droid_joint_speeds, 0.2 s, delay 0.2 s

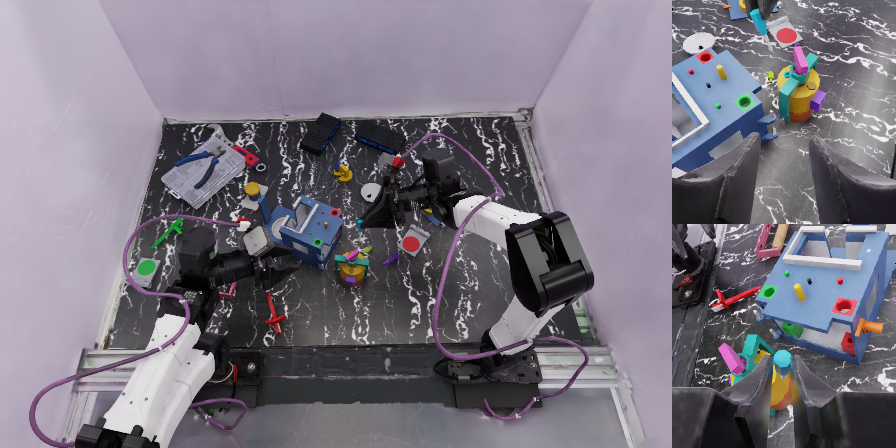R joints 20 97 55 11 -71 -10, 293 -27 162, -7 98 -19, 94 0 -35, 13. L joints -11 35 22 -6 54 16, 187 133 185, 39 -90 -20, -92 -40 -1, 35. Camera -178 29 962, 50 1 -87, -1 -100 -1

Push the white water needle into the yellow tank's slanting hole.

[0.02, 0.02, -0.07, 0.07, 0.03, -0.03, 1.00, 0.00, 0.00, 0.00, 0.00, 0.00, 0.00, 0.60]
